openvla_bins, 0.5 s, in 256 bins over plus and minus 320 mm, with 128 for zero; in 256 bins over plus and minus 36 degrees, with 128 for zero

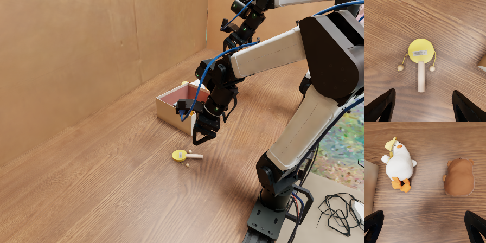R 208 -299 1000, -38 56 73, 59 -46 66, 91. L 48 42 711, -38 72 59, 15 -58 80, 63. Camera 541, 0 -81 -58

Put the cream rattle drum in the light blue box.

128 128 128 128 127 129 252 128 128 128 127 129 129 176
